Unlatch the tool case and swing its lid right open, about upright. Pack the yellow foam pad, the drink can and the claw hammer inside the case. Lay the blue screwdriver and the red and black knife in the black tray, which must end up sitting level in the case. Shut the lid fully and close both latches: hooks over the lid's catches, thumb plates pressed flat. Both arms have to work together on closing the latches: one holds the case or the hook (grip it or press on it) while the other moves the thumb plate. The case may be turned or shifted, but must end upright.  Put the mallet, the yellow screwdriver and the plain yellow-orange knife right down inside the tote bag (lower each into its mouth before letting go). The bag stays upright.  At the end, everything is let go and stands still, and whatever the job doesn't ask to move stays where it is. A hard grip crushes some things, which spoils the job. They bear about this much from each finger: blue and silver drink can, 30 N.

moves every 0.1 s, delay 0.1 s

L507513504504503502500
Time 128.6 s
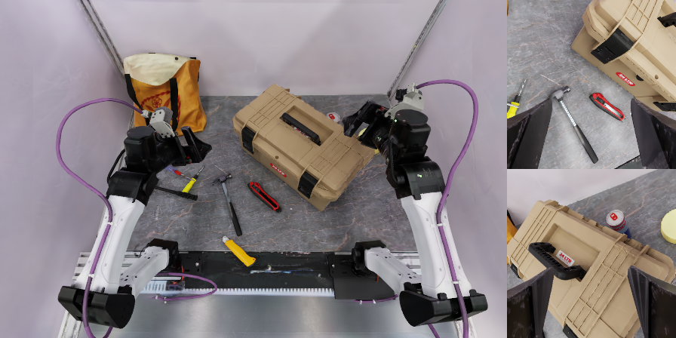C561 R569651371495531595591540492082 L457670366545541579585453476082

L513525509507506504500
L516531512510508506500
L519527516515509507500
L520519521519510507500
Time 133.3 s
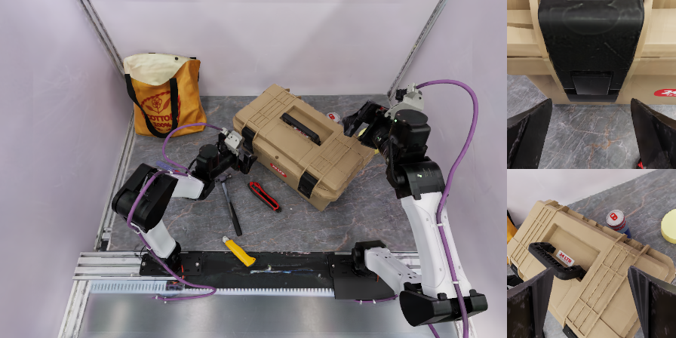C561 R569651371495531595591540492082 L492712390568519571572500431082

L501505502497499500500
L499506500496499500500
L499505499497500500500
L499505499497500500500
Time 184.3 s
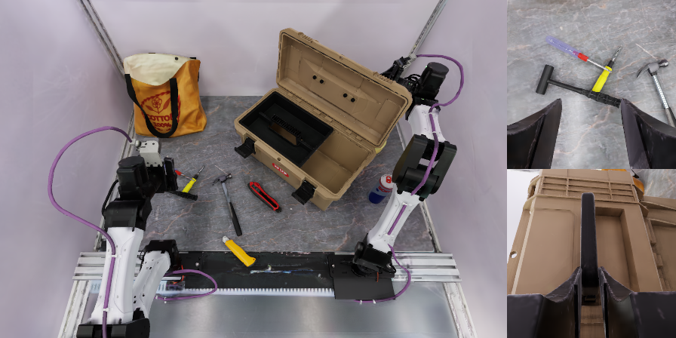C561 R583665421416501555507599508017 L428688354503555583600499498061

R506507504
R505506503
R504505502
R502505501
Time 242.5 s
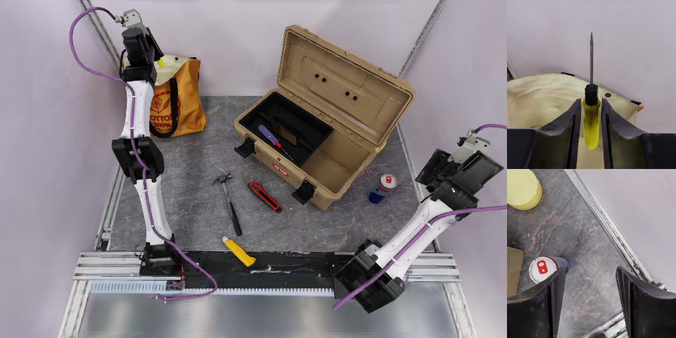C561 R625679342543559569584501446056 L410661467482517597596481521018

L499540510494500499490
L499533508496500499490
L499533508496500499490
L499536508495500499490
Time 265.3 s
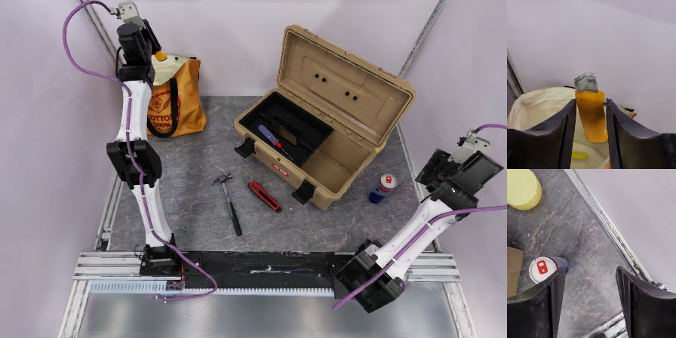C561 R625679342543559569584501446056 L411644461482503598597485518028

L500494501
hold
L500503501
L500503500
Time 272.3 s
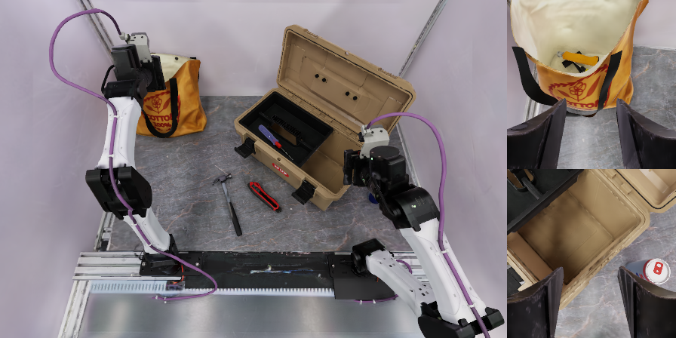C561 R569675351497552585599492509060 L417660425493547588600503507051

R466502503499495497500 L518528456491507501500
R471500502499496498500 L516521467494507501500
R474498503500497498500 L516516468496507501500
R472495503501498499500 L516520466495507500500
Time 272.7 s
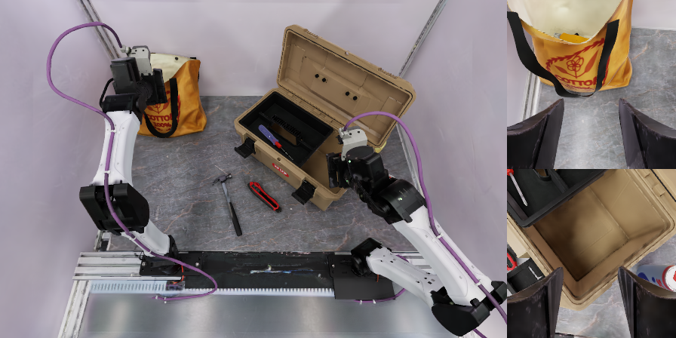C561 R558679351490556582598489519060 L418663413494550586600503505056

R463494503501495499500 L516528459494507500500
R470495503501496499500 L515522469495506500500
R471497503501497499505 L515521469496506500500
R470496503501497500505 L515521469496506500500
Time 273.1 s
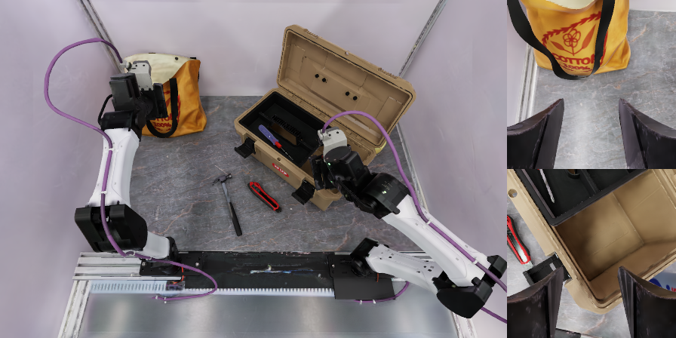C561 R548681351485560579595487528061 L420666402495552586600502504056

R460496501501494500500 L516531461494506499500
R467493502502496501500 L514526469495506499500
R468496502501496501500 L515524468496506499500
R467498501500496500500 L515526467496505499500
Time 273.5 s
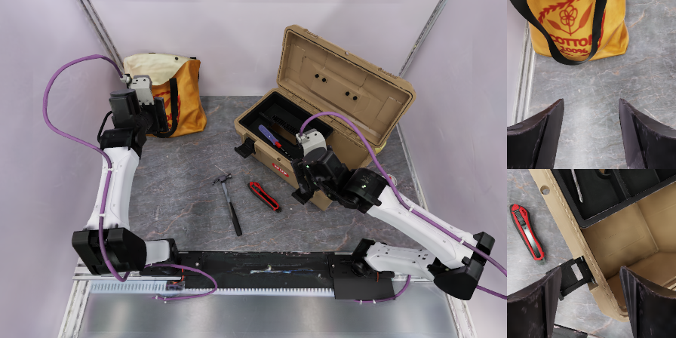C561 R537683350480563575592485537064 L421669391496552585600502503056

R459498500500494500500 L515534460494505499500
R467497501501496501500 L514527470494505499500
R468501499500497501500 L512526470495504499500
R467501498499497501500 L513531468494504498500
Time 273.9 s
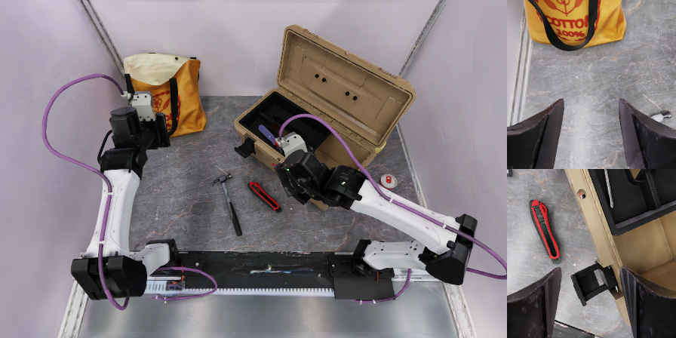C561 R526686349476566571588484545064 L423672381497550586600502502056

R459503497498495500500 L514541459492504498500
R466502498498496500500 L512533467493504498500
R467507497497496500500 L511530469493503498500
R466509496496495500500 L511533469492503498500
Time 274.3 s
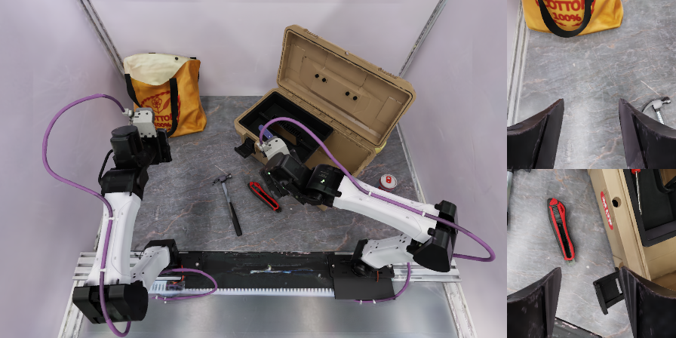C561 R516689348474570567584483551064 L424676371498549587600501501056

R458513494495493500500 L512540464490503498500
R466511494495494501500 L510536470490503498500
R471518496494494500500 L508532473491502498500
R475522498494494501500 L507534475490502499500
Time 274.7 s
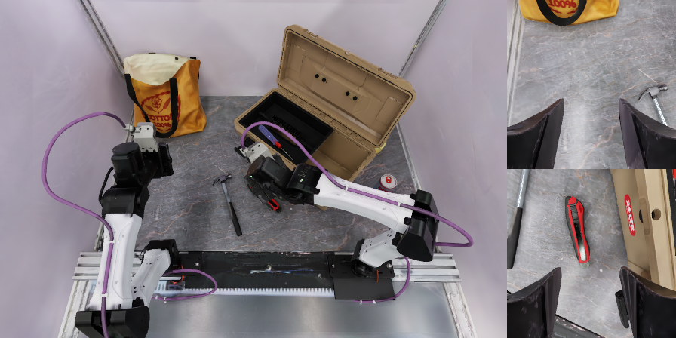C561 R507695347473574561580483557064 L426679362500548588600500500056

R472528500493493500500 L508537472489502499500
R482536504491492498500 L507534477489502499500
R494540508491492497500 L506527485490502499500
R503538510491492497500 L504525493490501499500
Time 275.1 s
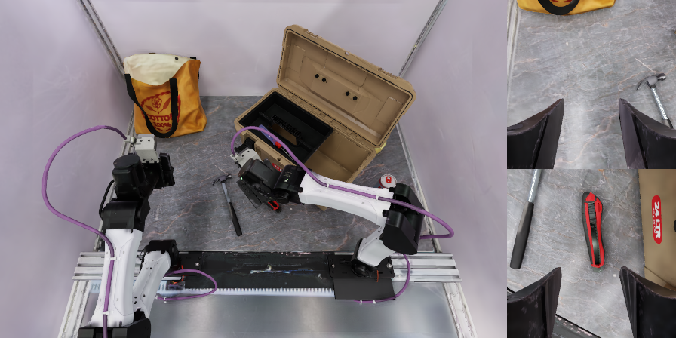C561 R501704346471580553577487563064 L427682355501547588600499499056

R512537511492493497500 L504526497489501500500
R511534508492493496500 L503526497489501500500
R510530505493493497500 L504526497489502500500
R506521503495494498500 L502523497491501500500
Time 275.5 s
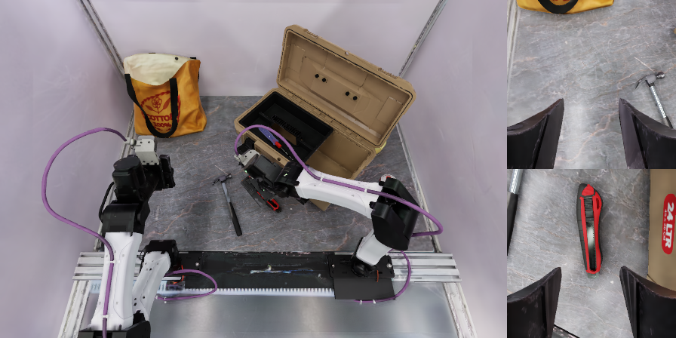C561 R504714350471585545574490566064 L428683355501549587600499499056

R504519501497495499500 L502514497494501500500
R503518500499496499500 L501504498
R502518500
R503518500 L500497501
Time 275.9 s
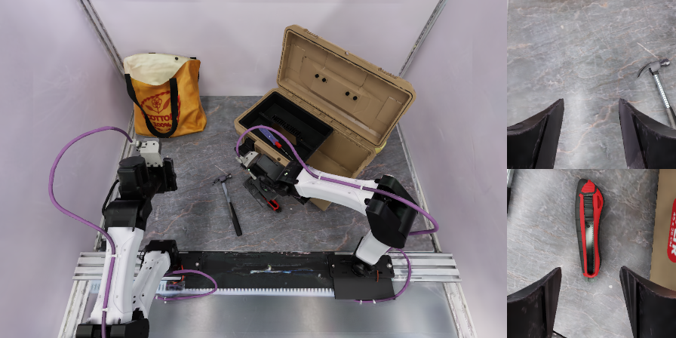C561 R505719350470586541572492569064 L428689354502556583600499498056

R503516501 L500497501
R503515502 L500497501
R504515502 L500497501
R504514502 L500497501
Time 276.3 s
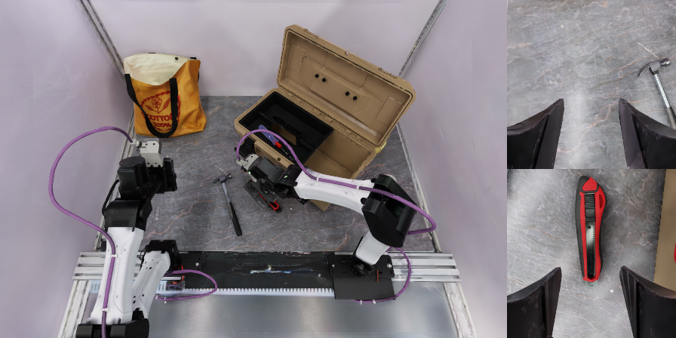C561 R505722350469586541571492570064 L428689354502556583600499498056

R504511501 L500497501
R503508500 L500497501
R503506500 L500497501
R504506500 L500497501
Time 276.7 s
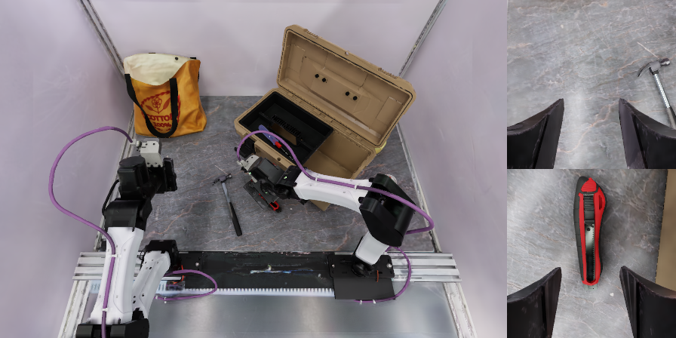C561 R505724351469586542571492570064 L428689354502556583600499498056

R504507499 L500497501
R504506499 L500497501
R503505499 L500497501
R502502500 L500497501
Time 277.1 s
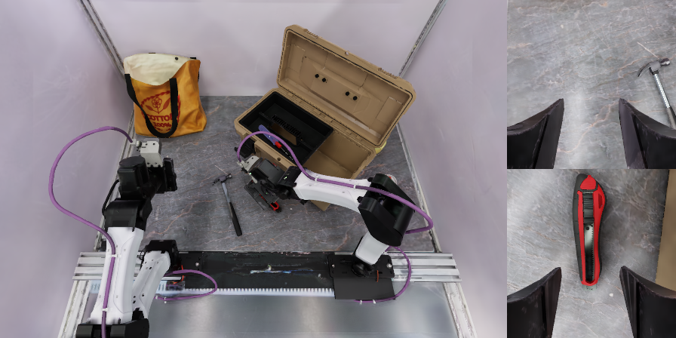C561 R506725351470586541571491570064 L428689354502556583600499498056

L500497501
L500497501
L500497501
L500497501
L500497501
R500508501 L500497501
R500516503 L500498501
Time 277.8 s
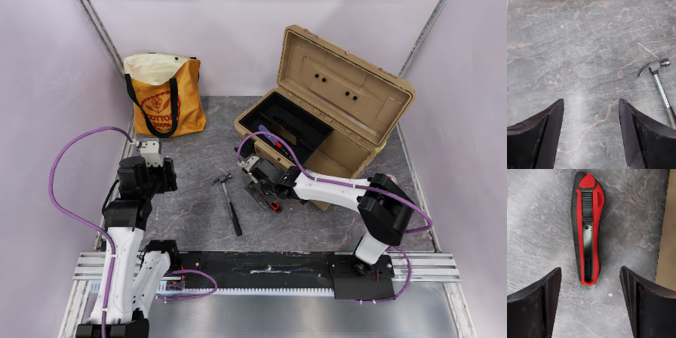C561 R506725351470586541570491570064 L428689354502556583600499498056

R500516503
R499517503
R497513503
R496512502
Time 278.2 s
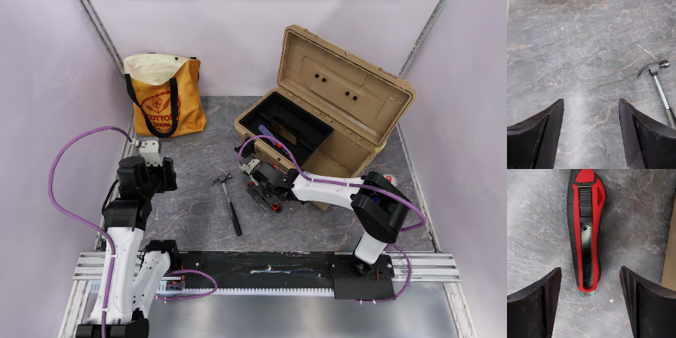C561 R507731351471587540570491570065 L428688354502555583600499498056

R497512502
R497508502
R497506502
R497506502
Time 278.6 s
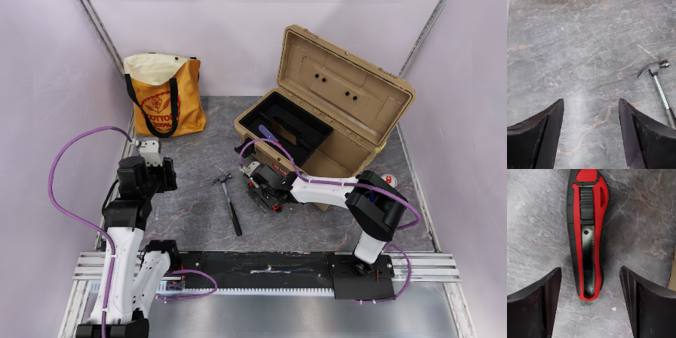C561 R507734351471587540570491570065 L428688354502555583600499498056

R498508501
R498510501
R498507501
R498503501
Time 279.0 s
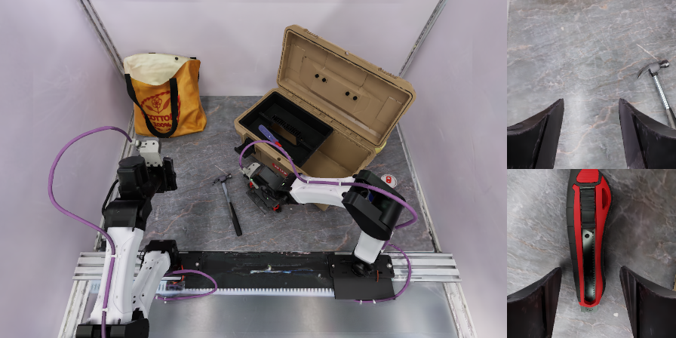C561 R507737351471587540571491570065 L428688354502555583600499498056

hold
hold
hold
R500501500499500500492
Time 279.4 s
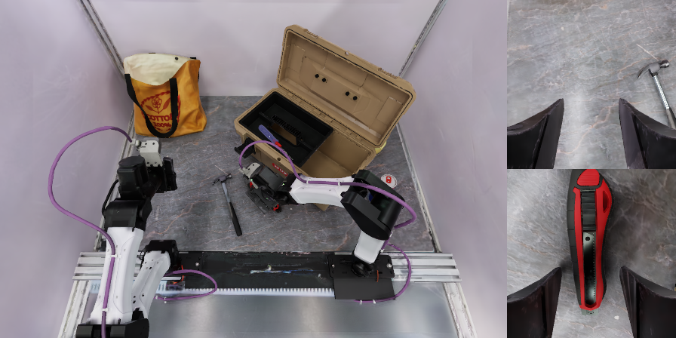C561 R506737351470586541571491570064 L428688354502555583600499498056

R500501500499500500492
R500501499500500499484
R501501500500500499484
R501500500500501499484
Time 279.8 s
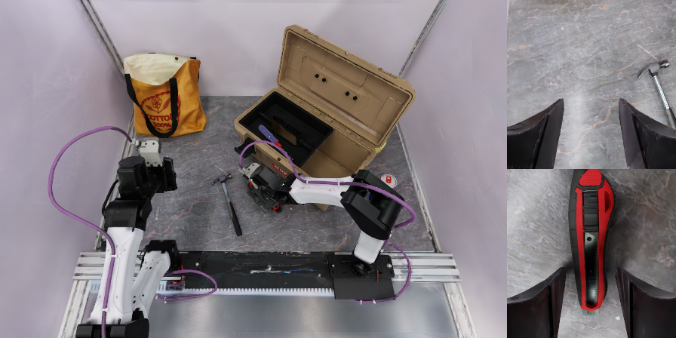C561 R506737351469586540570492571051 L428688354502555583600499498056

R501500500500501499484
R501500501500501499484
R501500501500501499484
R501500501500501499484
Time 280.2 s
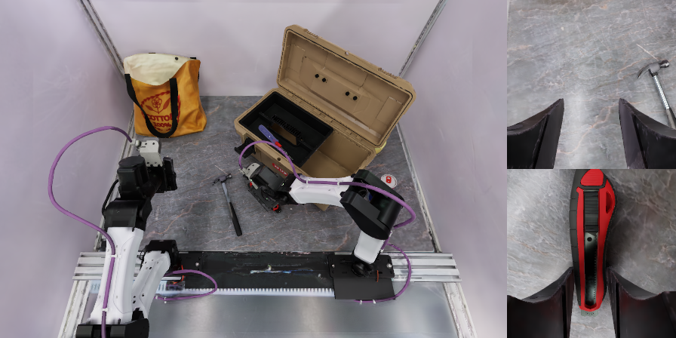C561 R506737351469586540570492571035 L428688354502555583600499498056

R501499501500501499492
R501499501500500499492
R499481502504501499492
R497462504507502498490
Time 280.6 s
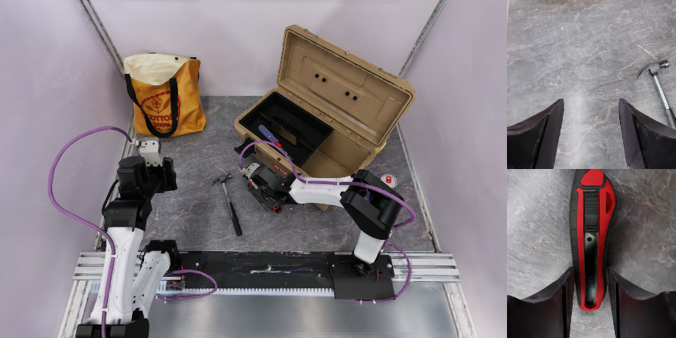C561 R506737351470587540570492571035 L428688354502555583600499498056

R493440499514503497490
R486420495521503499490
R486429494519503502490
R489428489520504503490
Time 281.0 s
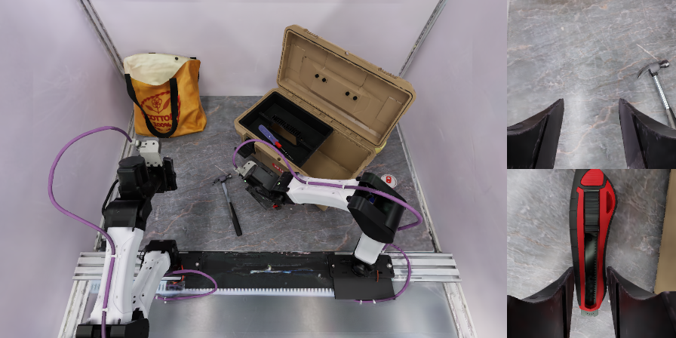C561 R505726350476584548569480569035 L428688354502555583600499498056

R495430486519507501490
R498423482519507499490
R495412477520506501490
R500429486515506503490
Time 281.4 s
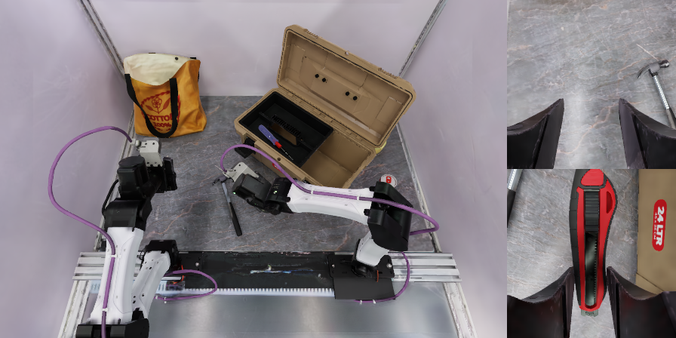C561 R500710345478576561568467565035 L428688354502555583600499498056

R514430497513508502490
R525432504511508500490
R536431520510507500490
R544431533510505502490
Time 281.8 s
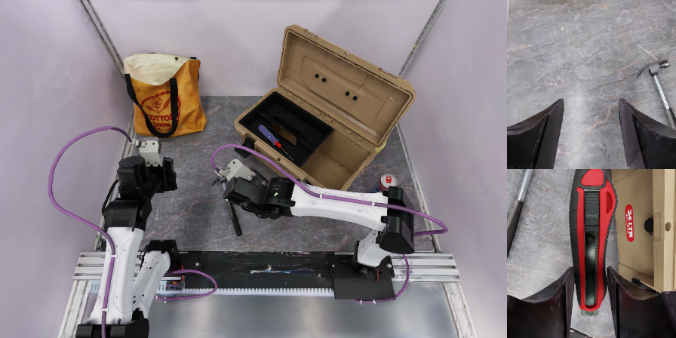C561 R500692342481570569569460560035 L428688354502555583600499498056

R549446540507503502490
R547458542505502501490
R536468535503498501490
R518477521501495502490
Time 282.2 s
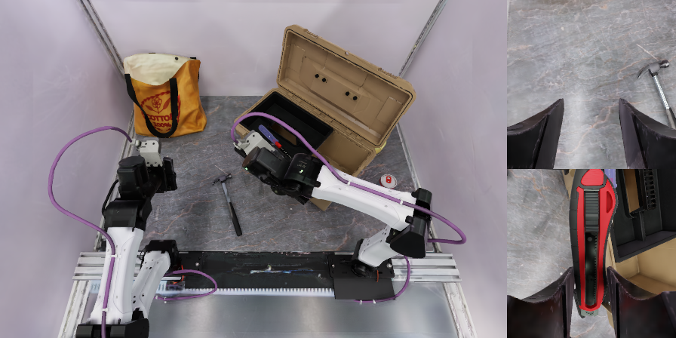C561 R514680355488566574574456551035 L428688354502555583600499498056

R514480521500494504490
R514478524500494506490
R519476531499494507490
R514475526501495508490
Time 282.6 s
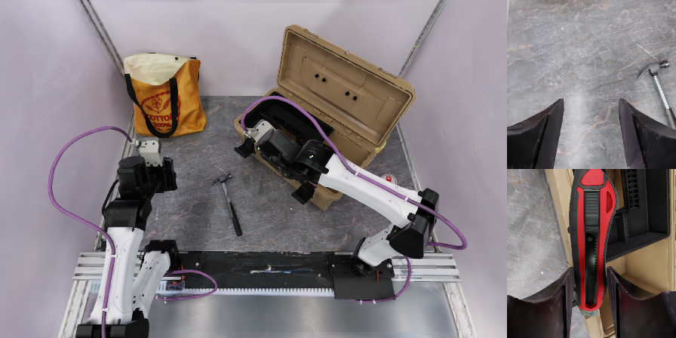C561 R522680363490570571571455554035 L428688354502555583600499498056

R510476526500494508490
R508480527499493508490
R511482533497493508490
R511487529498494506490
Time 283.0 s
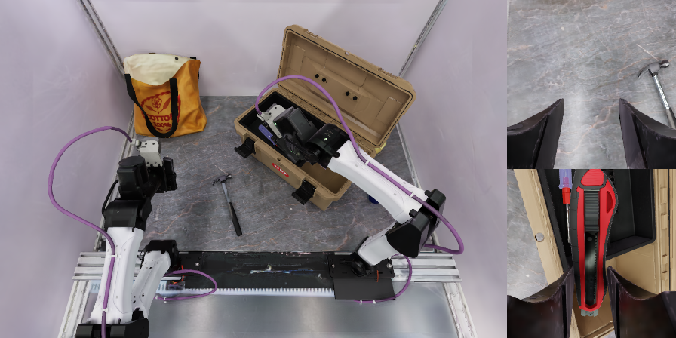C561 R531676373488572568573460555035 L428688354502555583600499498056

R510494528495493505490
R507497527493491505490
R509496533492492506490
R508494527495493506490
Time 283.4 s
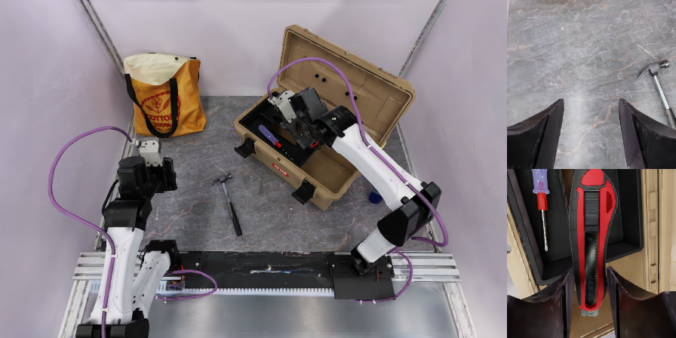C561 R536678382487577562573465558035 L428688354502555583600499498056

R506499524493493506490
R503503523492491506490
R503505531490492506490
R503504525492493506490
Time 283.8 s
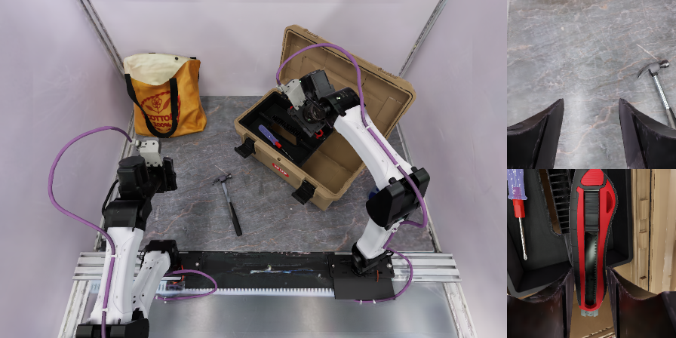C561 R541681392485583554573473563035 L428688354502555583600499498056

R501512520490494505490
R495517515488492506490
R491514515489492507490
R489519515488493507490
